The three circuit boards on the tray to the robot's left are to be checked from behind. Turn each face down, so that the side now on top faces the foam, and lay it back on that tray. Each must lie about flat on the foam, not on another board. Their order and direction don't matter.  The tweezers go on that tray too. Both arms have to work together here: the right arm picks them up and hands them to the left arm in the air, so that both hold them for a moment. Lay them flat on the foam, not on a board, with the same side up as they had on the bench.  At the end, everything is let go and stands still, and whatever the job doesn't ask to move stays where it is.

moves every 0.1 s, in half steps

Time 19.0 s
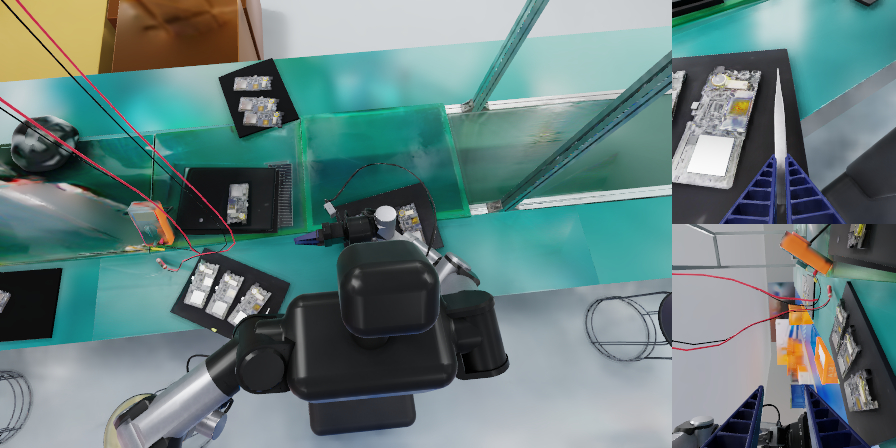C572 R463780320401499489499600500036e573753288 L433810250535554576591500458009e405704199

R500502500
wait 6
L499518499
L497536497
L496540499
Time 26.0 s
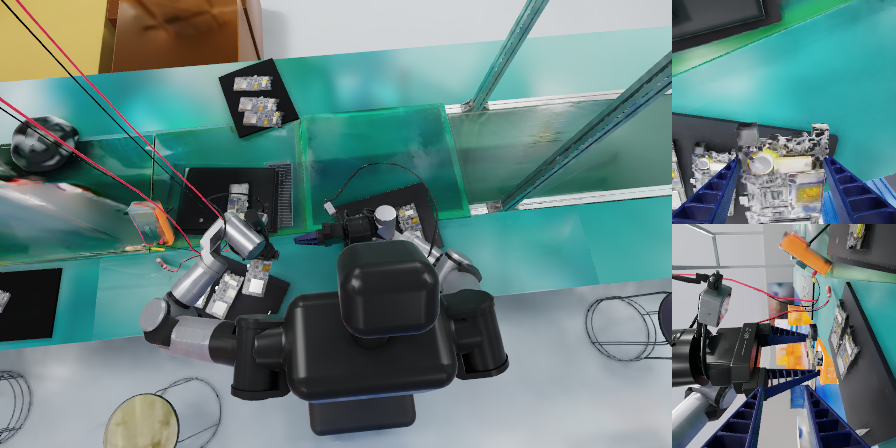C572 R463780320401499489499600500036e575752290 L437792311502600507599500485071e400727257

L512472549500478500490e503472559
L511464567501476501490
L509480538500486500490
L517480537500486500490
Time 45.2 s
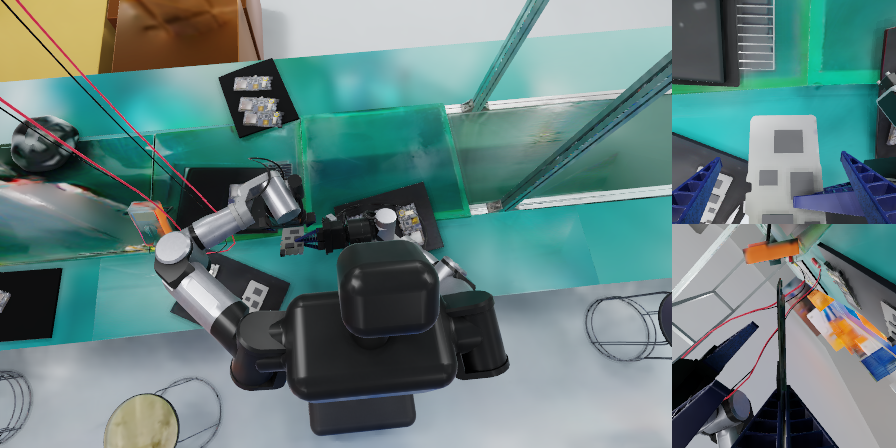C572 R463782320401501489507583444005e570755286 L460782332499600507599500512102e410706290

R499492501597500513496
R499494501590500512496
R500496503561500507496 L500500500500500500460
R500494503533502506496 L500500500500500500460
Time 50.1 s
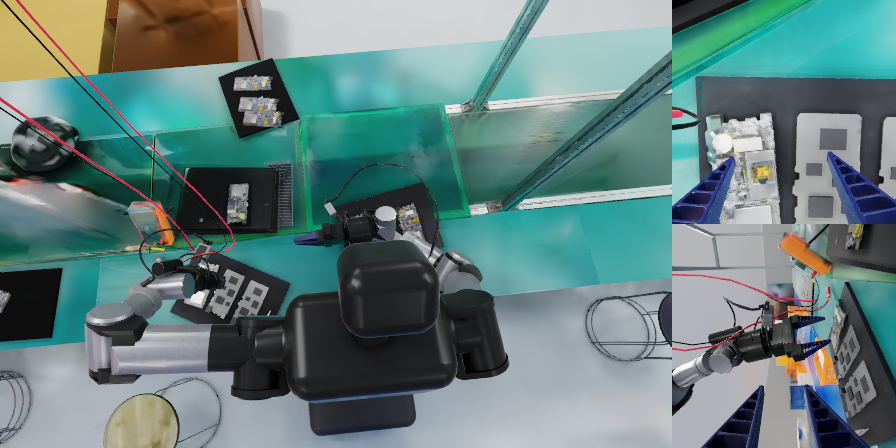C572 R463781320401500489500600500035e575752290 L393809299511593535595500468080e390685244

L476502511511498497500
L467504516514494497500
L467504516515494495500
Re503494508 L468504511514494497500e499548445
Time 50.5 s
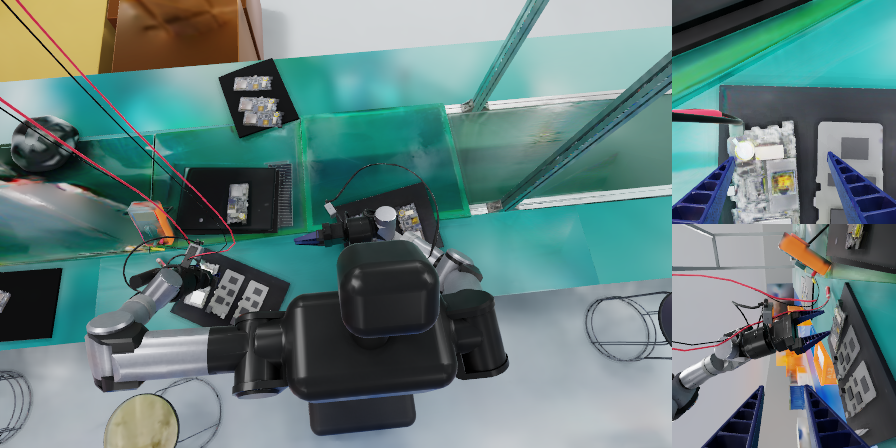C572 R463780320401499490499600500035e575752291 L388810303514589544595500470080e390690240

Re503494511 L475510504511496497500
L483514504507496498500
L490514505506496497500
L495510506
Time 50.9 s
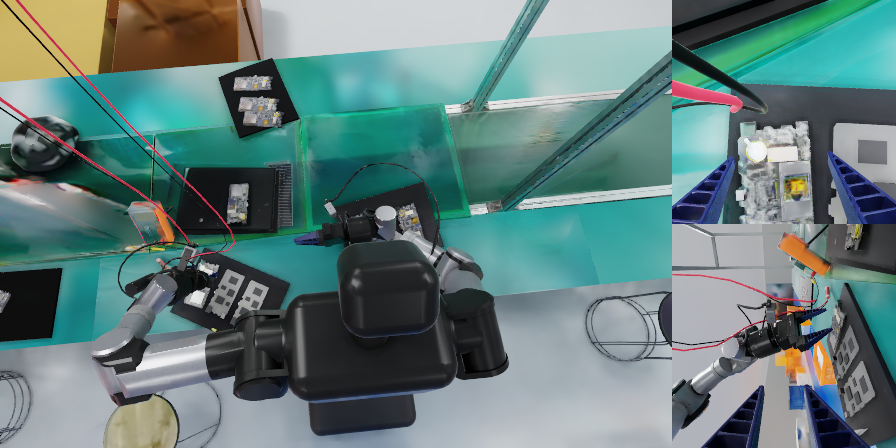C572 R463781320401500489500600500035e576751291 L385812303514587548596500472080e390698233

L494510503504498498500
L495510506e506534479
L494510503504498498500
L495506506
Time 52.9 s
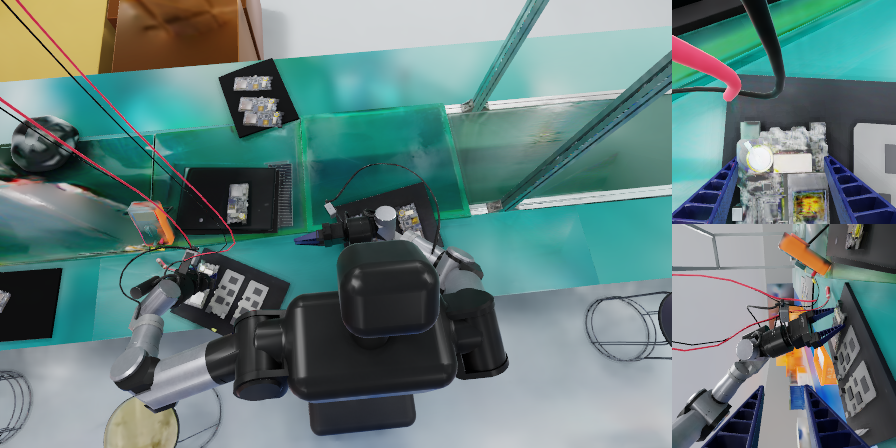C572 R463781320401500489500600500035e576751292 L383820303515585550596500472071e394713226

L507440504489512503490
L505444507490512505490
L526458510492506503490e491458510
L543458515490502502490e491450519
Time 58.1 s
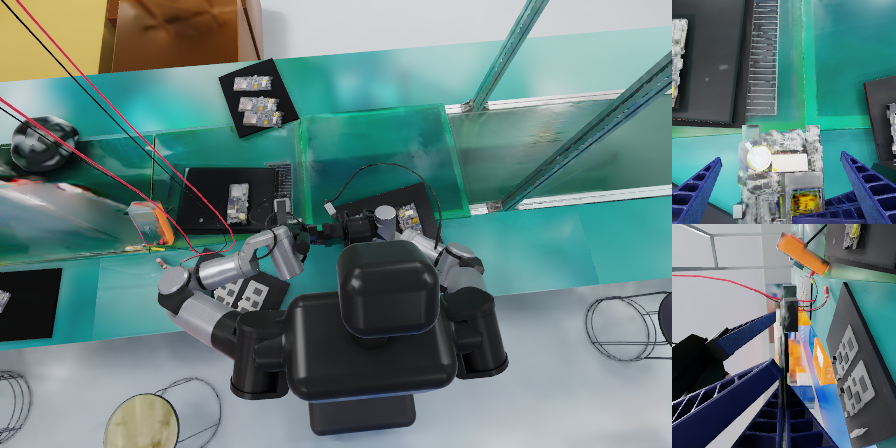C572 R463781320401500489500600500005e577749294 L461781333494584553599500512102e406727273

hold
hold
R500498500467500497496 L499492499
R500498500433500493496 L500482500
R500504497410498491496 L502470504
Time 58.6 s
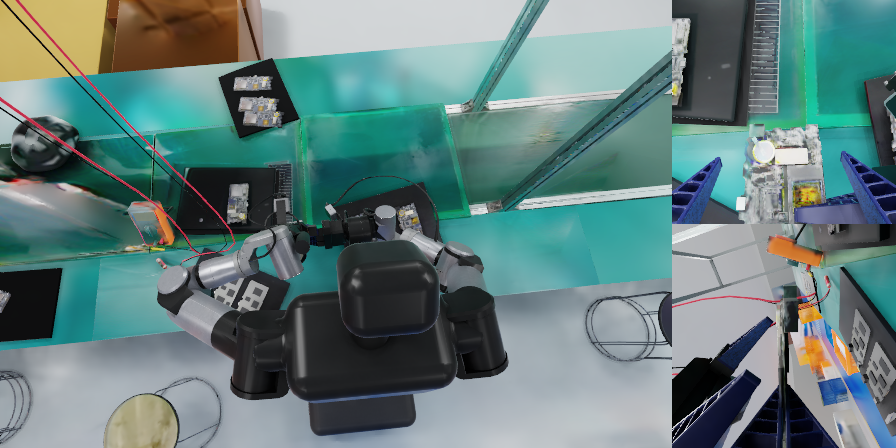C572 R463780321401500490503594465005e576749295 L460779332493585552599500512102e406726274

R500504497399498489496 L500466503e491464519
R498504496398498487496 L499472504e488458519
R498504496399500489496e498508490 L500478506
R501506499398500487496e502512483 L503488503
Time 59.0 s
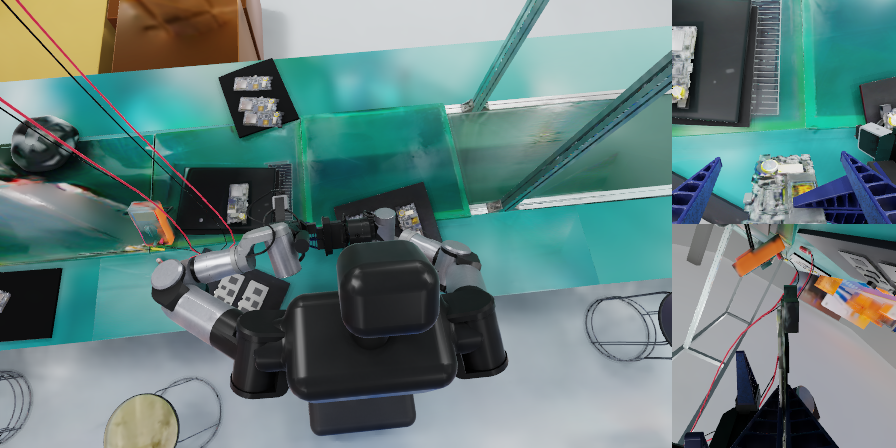C572 R463781320401500489510541409005e575749295 L460774332493585553599500512102e404720277

R500502500396502489496 L501494501
R499500499396502489496 Le493474507
R501504493396500489496 Le492470509
R501504493398498490496e512508484 L500500503
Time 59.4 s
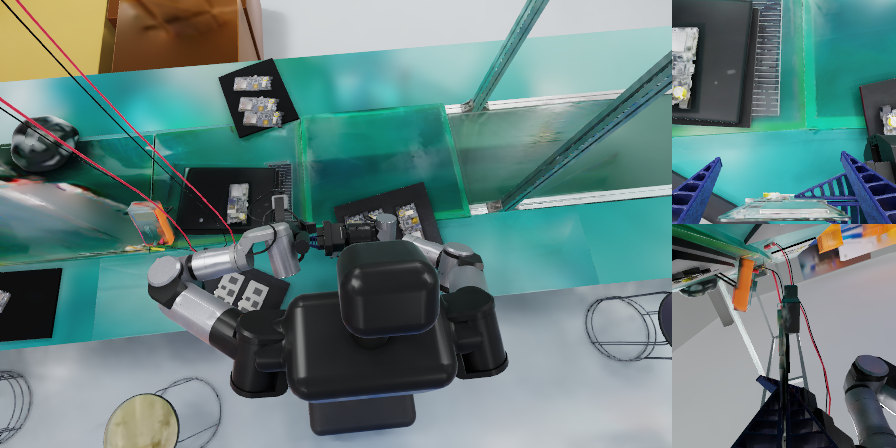C572 R463781320401500489510463408005e578749294 L460774332493585553599500513102e404717278

R500502494399498489496e511510483 L501506501
R499498501399502489496 L500516500
R500498500415500492496 L500522500e496490502
R500502494440498494496 L501522499e496486504
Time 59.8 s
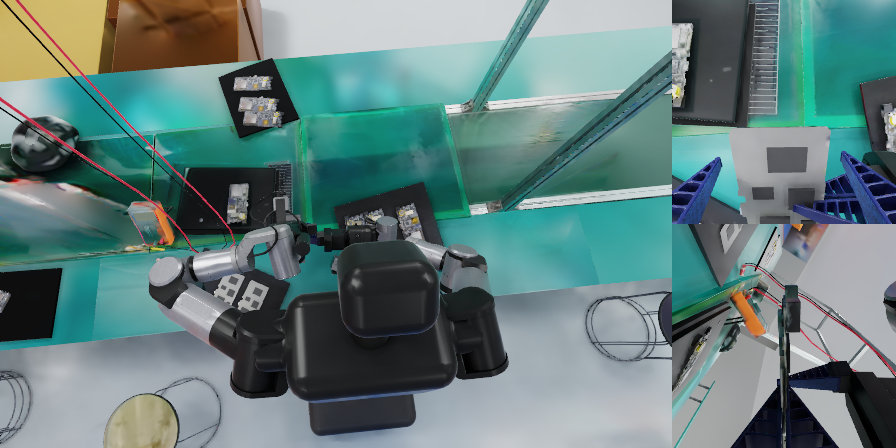C572 R463780321401500489505412452005e581750293 L460777332493585553599500512102e404718277

R498502496454500493496e507506487 L497516503
R500502497459500495496e505510483 L499514501
R499496501463502499496 L499514499
R499498499466500496496 L501514499
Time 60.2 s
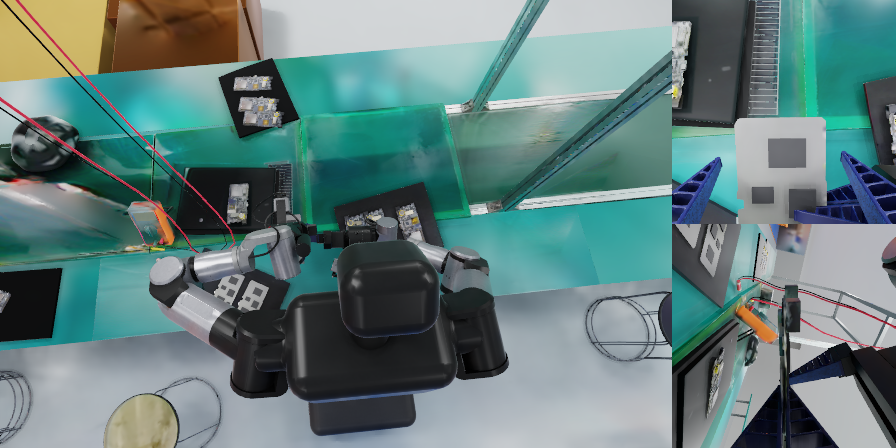C572 R463781320401500490502402481005e582750292 L460780333493584553599500512103e404718277

R500502497470500497496 L500512500
R500500497474500498496e501506490 L500510500499500499460
R500502497476500497496e500508489 L499510499499500499460e496486504
R499498501484500499496 L499508499500500500460e496484504
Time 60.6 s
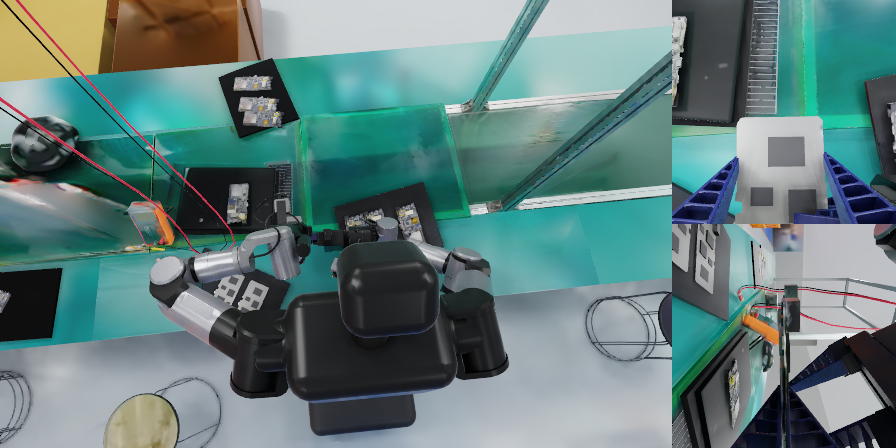C572 R463781320401500489500400499005e583750291 L460782333494585553599500512071e404718277

L497504500500500500460
L499502501500500500460
L499500499499500501460
hold
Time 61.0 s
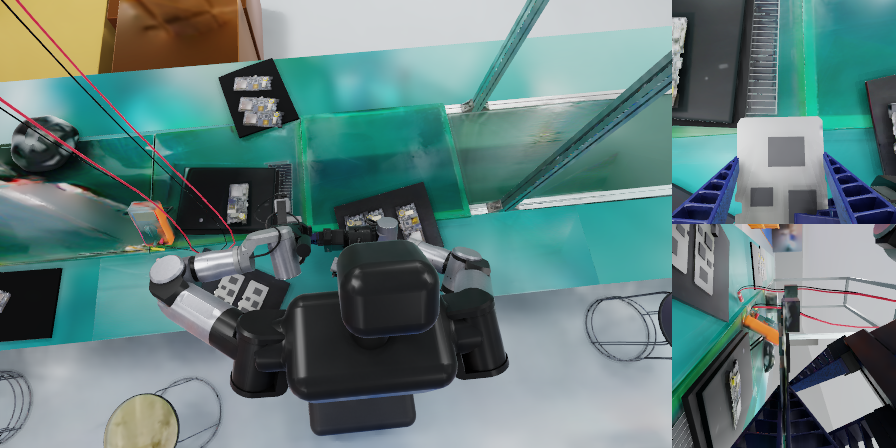C572 R463781320401500489500400500005e583750291 L460782333493585553599500512071e404717277

hold
hold
hold
hold
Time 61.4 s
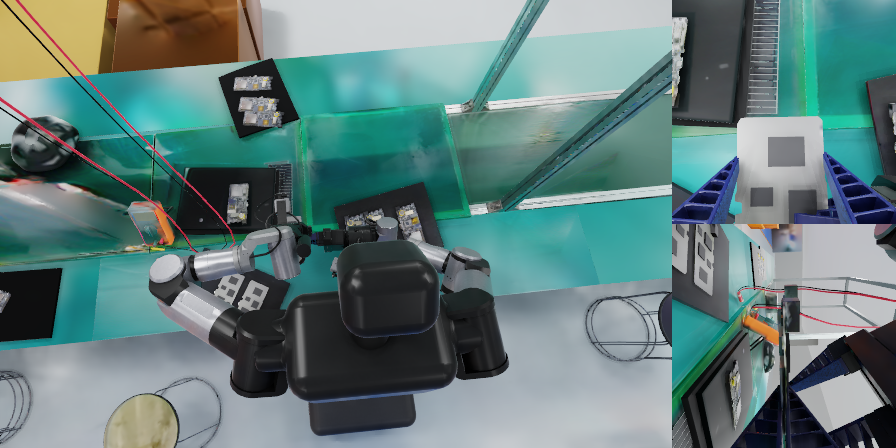C572 R463781320401500489500400501005e582750291 L460782333493585553599500512071e404717278

hold
hold
R500500500500500500532
R500500500500500500532
R500500500500500500523 L470500500
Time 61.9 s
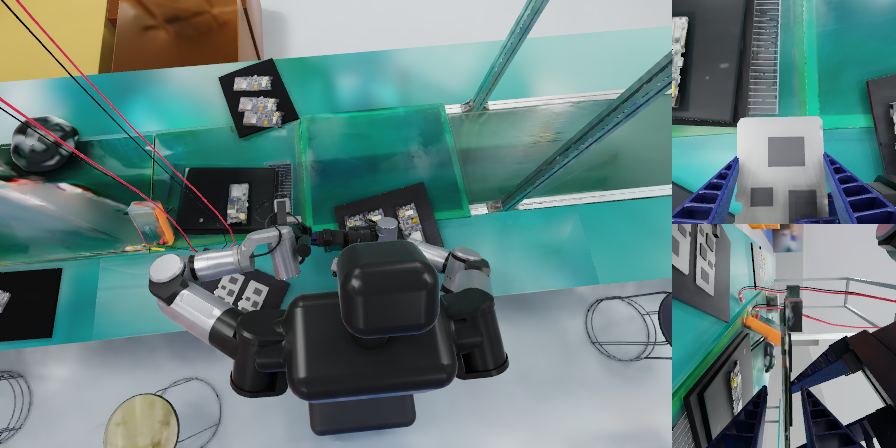C572 R463781320401500489499400500032e582750291 L459782333493585553599500512071e403716277

R500498500501500501506 L440500494
L446500494
L452502494501502499490
L443506488501506499490
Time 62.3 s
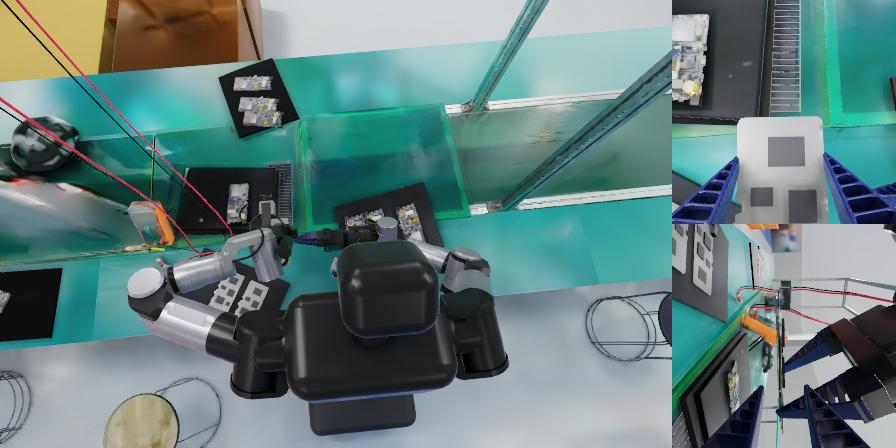C572 R463780320401500489500400500035e582750291 L448783331494585552599500511071e396707267

L430506485500506500490
Re501506490 L436510481500510500490
Re500506489 L434518477501514501490
L437520474501514501490
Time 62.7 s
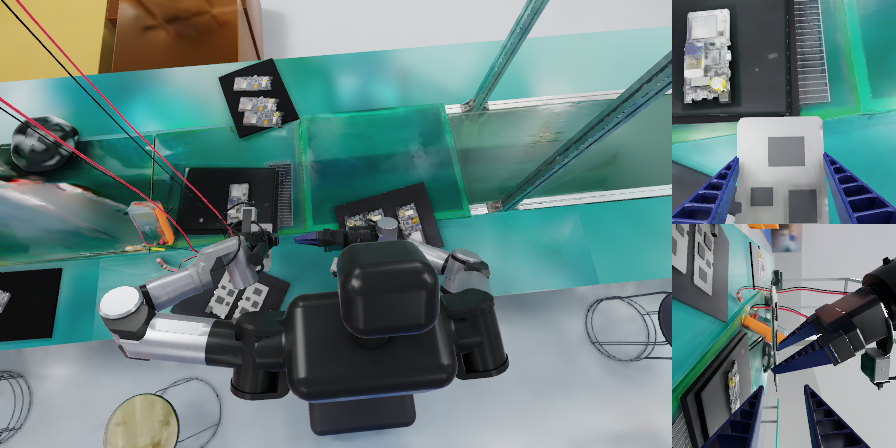C572 R463781320401500489500400500035e582751290 L435785327499585553600500502071e391694255

L437524472499514501490
L437524472500514500490
L435526473500514500490
L435526470499514501490
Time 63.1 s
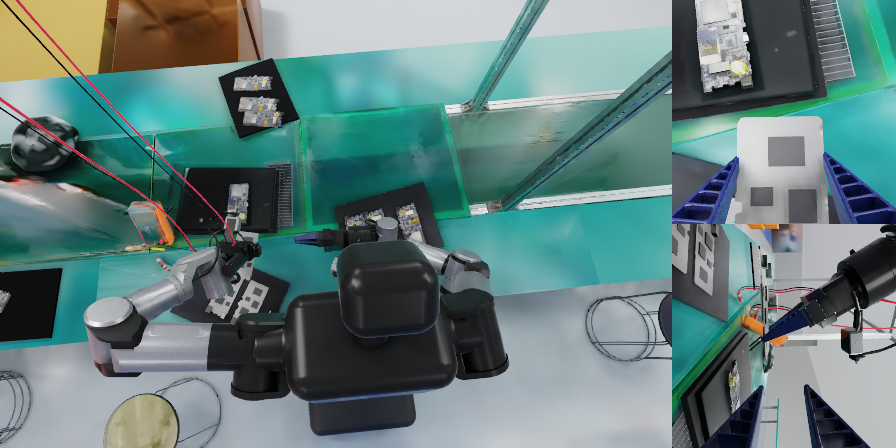C572 R463781320401500489500400500035e582751290 L422790321506585553600499491071e391683248

L435526470499514501490
L437526472499514501490
L437524472499514501490
L434524472501514501490
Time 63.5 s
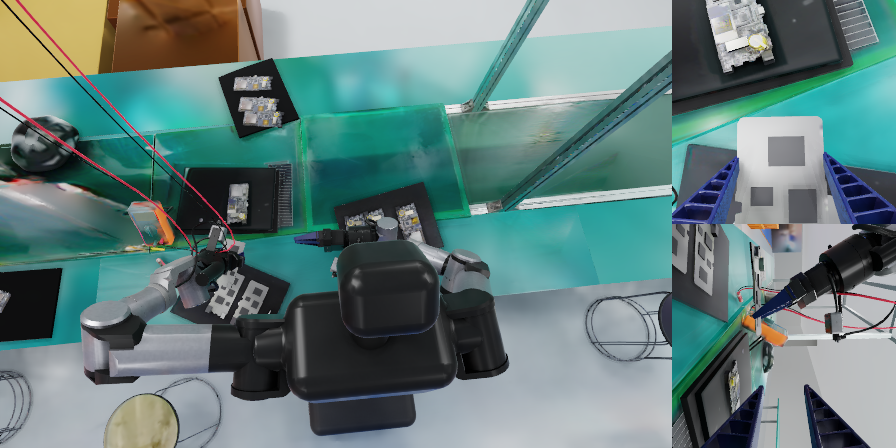C572 R463781320401500489500400500035e582751290 L410795315511585552598499479071e391679245

L434524472501514501490
L435526470499514501490
L434524472499514501490
L438524473499514501490
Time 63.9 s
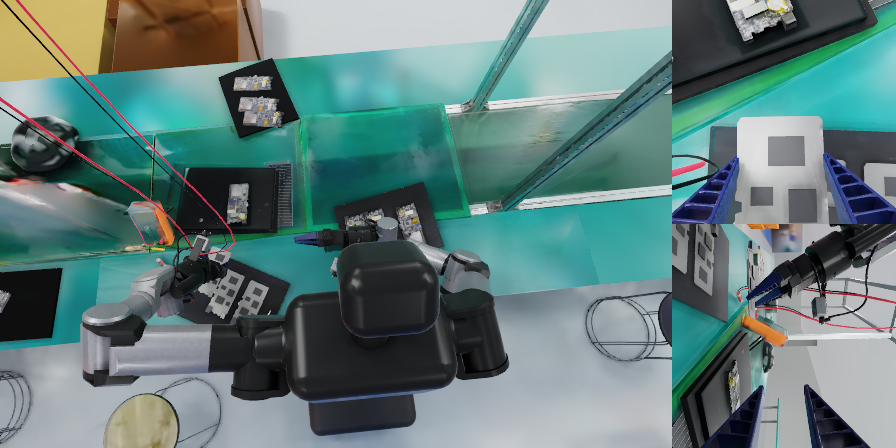C572 R463781320401500489500400500035e582751290 L397800309517585550595500469071e391681244

L441530476500512500490
L442538477500508500490
L450534478
L464542486
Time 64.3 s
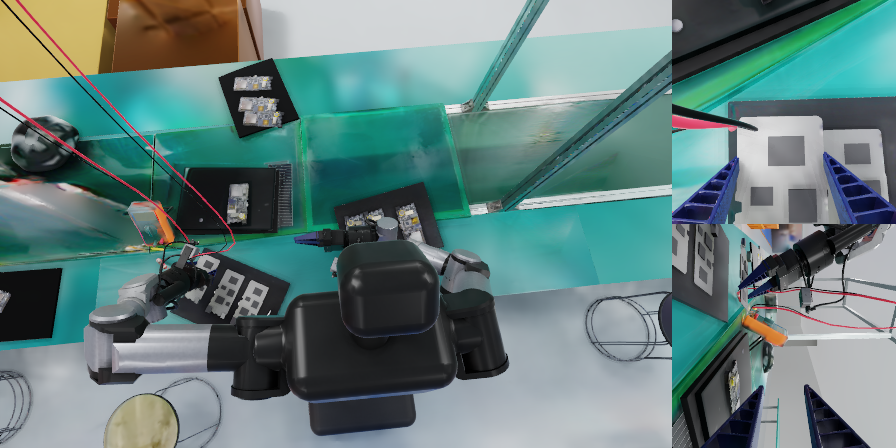C572 R463781320401500489500400500035e582751290 L387807305519585550593500464071e390688244

L476558491
L490558493
L494548497
L497534500
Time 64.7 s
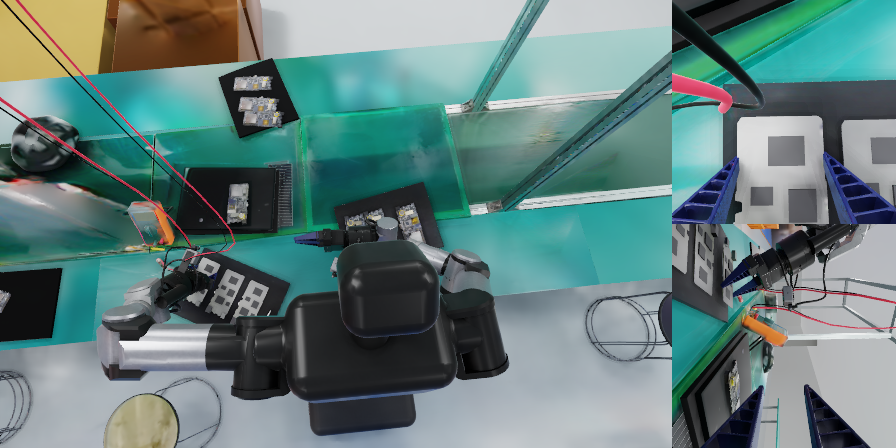C572 R463781320401500489500400500035e582751290 L384818304519585549594500465071e390698245

L500524500
L499512501500502500514
L501504501500502500510
L503474500500502500508
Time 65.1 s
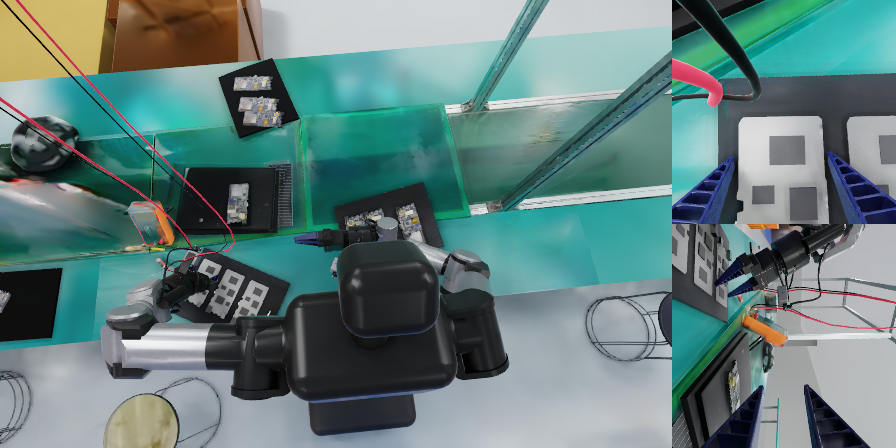C572 R463781320401500489500400500035e582751290 L384820303519585549593500464080e390699245

L506450497
L514440485
L529444475
L529458475
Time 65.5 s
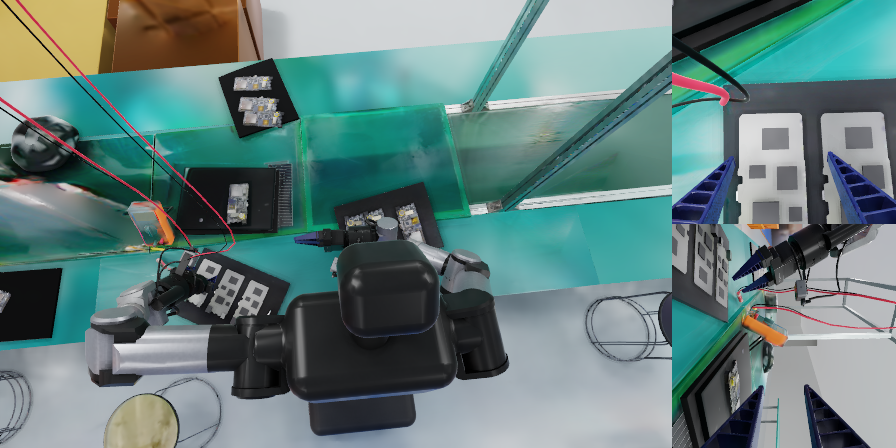C572 R463781320401500489500400500035e582751290 L387808300519585549593500464080e390687243

L530472473
L529482472
L526486472
L522488476
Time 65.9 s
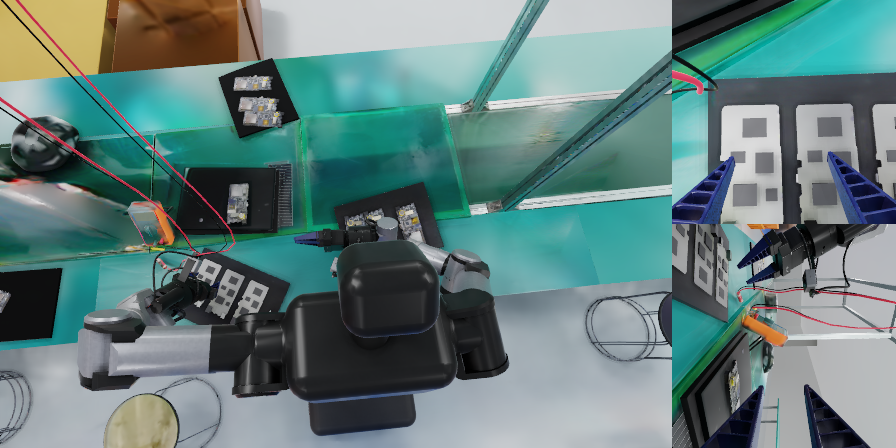C572 R463781320401500489500400500035e582751290 L391804294519585549593500464080e391681242

L514494488
L512494492
L512492492
L514494491
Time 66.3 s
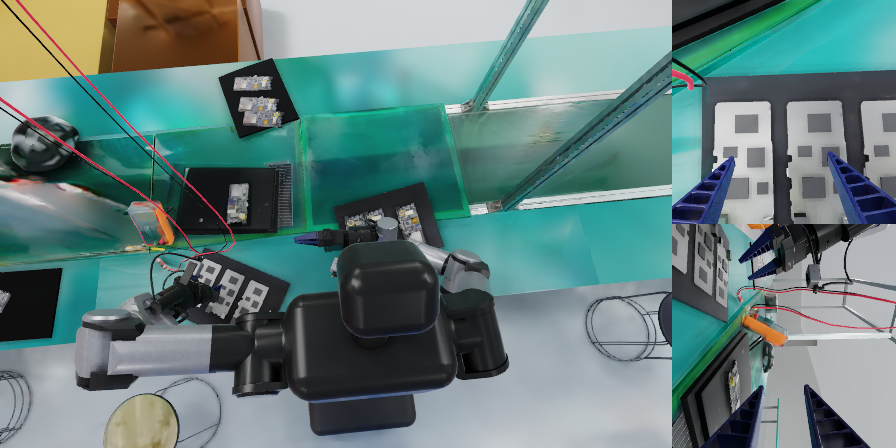C572 R463781320401500489500400500035e582751290 L393803292519585549593500464080e392678242

L512496490
L511496491
L510496493
L510494493
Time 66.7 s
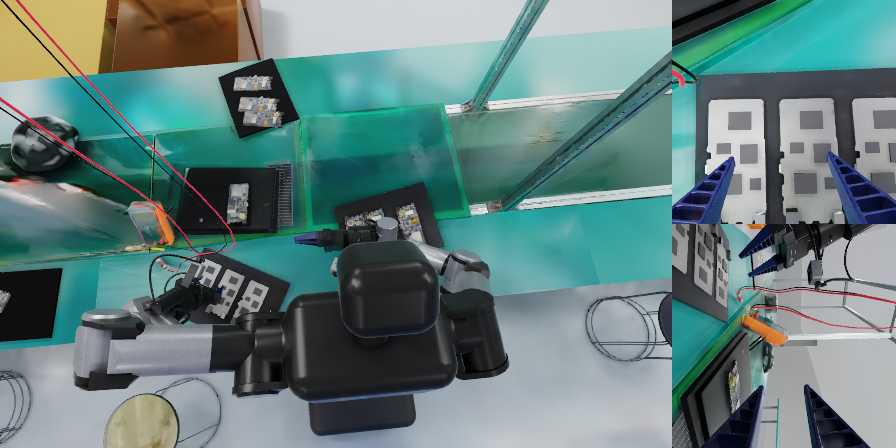C572 R463781320401500489500400500035e582751290 L395802291519585549593500464080e392677242

L507496493
L506498497
hold
hold
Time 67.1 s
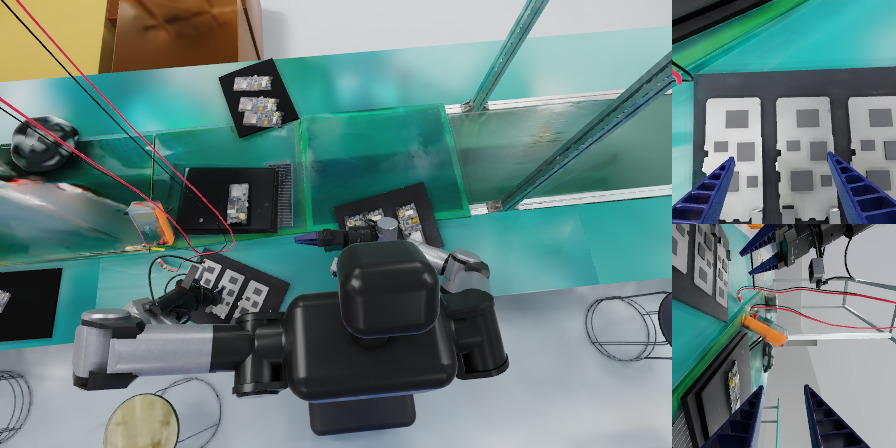C572 R463781320401500489500400500035e582751290 L396802290519585549593500464080e392676242

hold
hold
hold
hold
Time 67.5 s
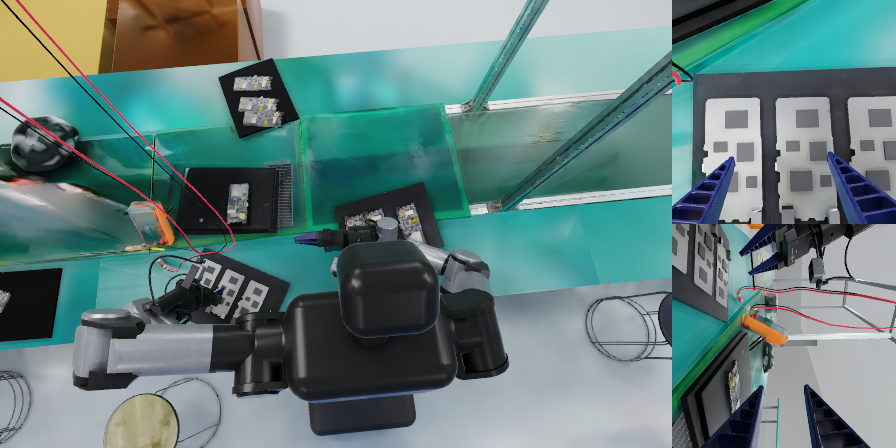C572 R463781320401500489500400500035e582751290 L396802290520585549593500464080e392676242

hold
hold
hold
hold
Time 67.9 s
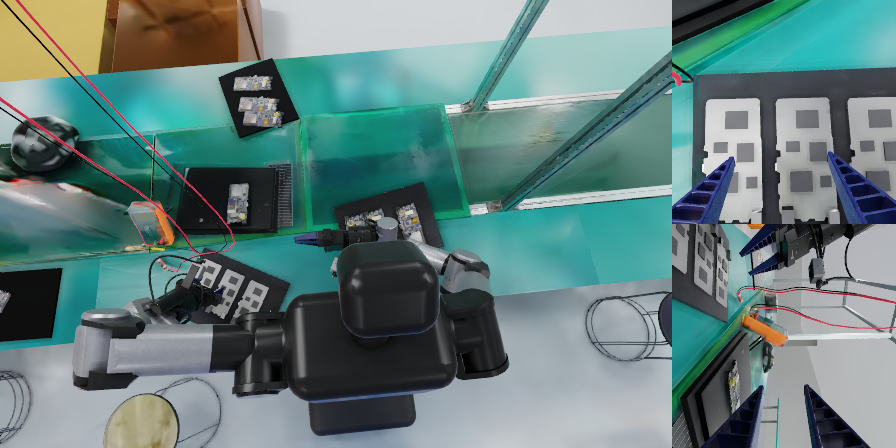C572 R463781320401500489500400500035e582751290 L396802290520585549593500464080e392676242

hold
hold
hold
hold
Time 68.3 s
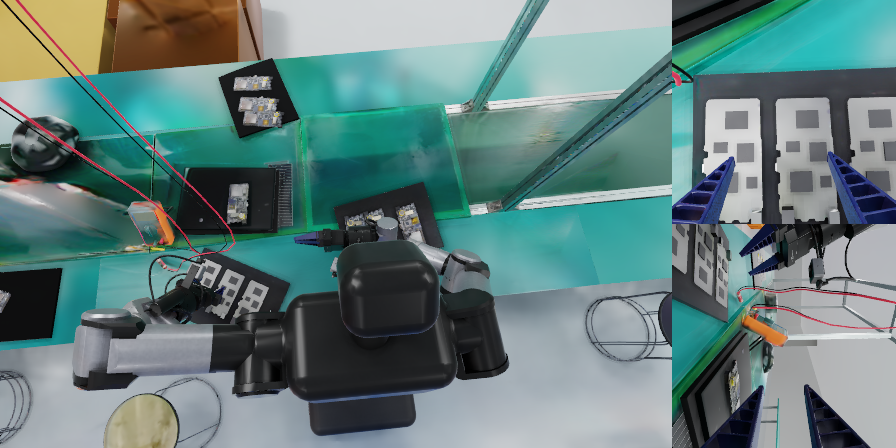C572 R463781320401500489500400500035e582751290 L396802290520585549593500463080e392676242

done
